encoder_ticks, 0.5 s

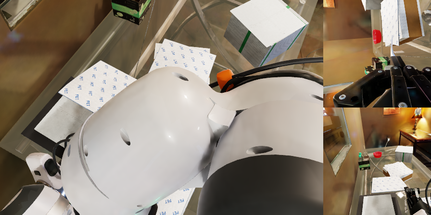R joints 5 34 60 -137 -96 75 67, 418 269 177, 83 -51 -23, -20 13 -97, 3. Camera 151 201 801, 45 -6 -89, -3 -100 6
2102,2437,2727,489,956,2901,2811,3

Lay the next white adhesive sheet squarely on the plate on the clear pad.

2319,2652,2627,700,944,2803,2839,0
